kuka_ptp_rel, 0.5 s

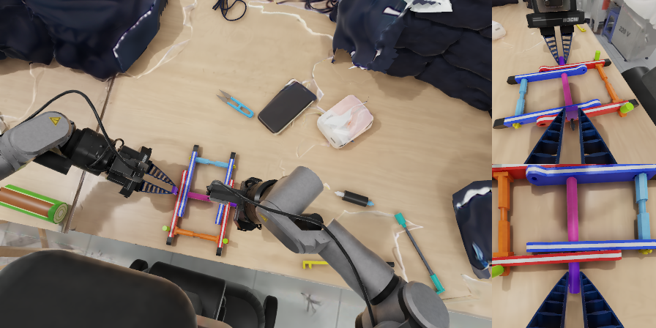R joints -35 -49 52 -111 120 -68 55, 278 -80 19, -2 36 -93, 100 5 0, 14. L joints -24 55 -43 -88 -57 -60 11, 270 96 65, -11 -87 -49, -99 12 1, 16. Camera 189 -120 911, 21 6 -98, 26 -97 0

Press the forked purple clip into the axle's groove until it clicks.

R: GRIP(0.0)
L: PTP_REL {A1 -0.48, A2 -0.88, A3 -0.50, A4 1.69, A5 -0.43, A6 -0.51, A7 0.09}
L: GRIP(0.0)
